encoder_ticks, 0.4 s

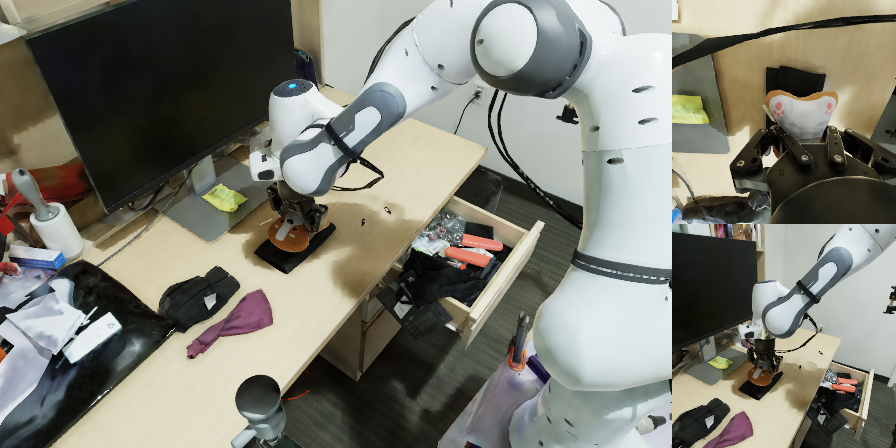R joints -34 39 32 -111 -28 142 -85, 615 -30 49, 0 3 -100, -98 -18 -1, 60. Camera 44 445 830, 48 -50 -72, -72 -69 0
1659,2488,2409,784,1725,3666,1085,60

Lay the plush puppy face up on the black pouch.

1685,2513,2387,812,1698,3662,1095,87
